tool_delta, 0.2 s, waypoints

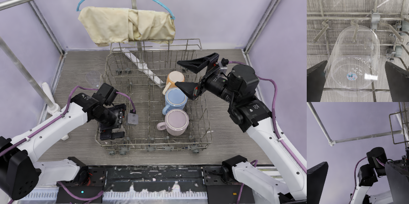R 85 485 385, -71 13 69, -1 98 -18, 87. L -178 747 299, 35 94 4, 2 3 -100, 86. Camera 856, -1 87 50, 100 1 0

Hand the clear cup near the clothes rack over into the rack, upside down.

R500500500500500500501 L501500497500500499501
